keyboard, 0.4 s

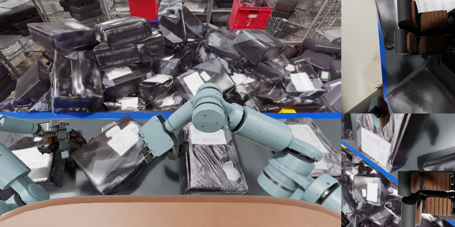R 3 524 317, 58 59 57, 80 -53 -27, 144, tips -80 -43 124, -126 -205 90, -99 -215 89, -14 -82 62, 5 -92 53. L -406 581 304, 29 47 -83, -25 88 41, 147, tips -81 47 121, -118 211 86, -93 223 82, -12 83 62, 8 92 53. Base. Head 0 49. Camera 723, 0 75 66, 100 0 0

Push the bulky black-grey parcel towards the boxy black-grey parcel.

R> a1 r7 s1 L> d1 w4 q2 x1
